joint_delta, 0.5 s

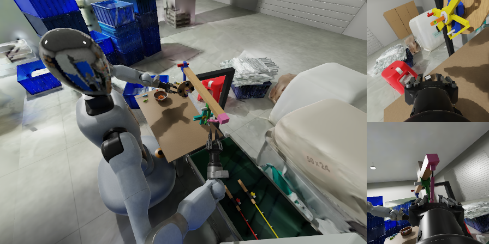R joints -60 12 -5 95 104 27 -63, 452 -245 668, 47 80 37, 88 -40 -26, 28. L joints 133 1 -70 -104 -57 -1 3, 554 379 487, 82 -30 -48, -50 -78 -37, 43. Camera 75 -585 1304, 32 57 -76, 87 -49 0

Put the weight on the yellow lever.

R500500500500500500500499 L493545489529370581521501
